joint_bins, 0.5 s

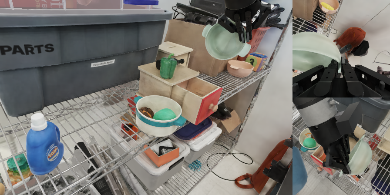R joints -199 -65 96 -126 -126 43, 591 -220 246, -13 -58 -80, -87 -32 37, 6. Camera 360 371 346, 62 -60 -51, -65 -75 9

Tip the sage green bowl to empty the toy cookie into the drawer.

100 187 47 218 203 84 0
